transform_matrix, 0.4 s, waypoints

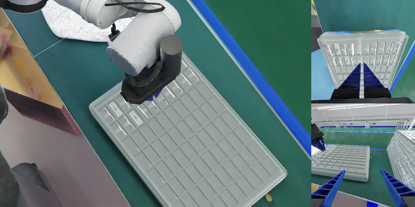R 234 -329 161, 93 23 -30, 23 -97 -2, 103. L 367 -23 112, 0 0 -100, 100 7 0, 10. Camera 191 -297 1105, 17 25 -96, 83 -56 0
right matrix: 0.297 0.235 0.926 0.234 0.056 -0.972 0.228 -0.329 0.953 -0.016 -0.302 0.161; gripper: 0.103
left matrix: -0.071 0.997 0.005 0.367 0.997 0.071 -0.004 -0.023 -0.004 0.005 -1.000 0.112; gripper: 0.010

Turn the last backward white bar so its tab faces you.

left matrix: -0.070 0.998 0.004 0.334 0.998 0.070 0.000 -0.035 0.000 0.004 -1.000 0.102; gripper: 0.009
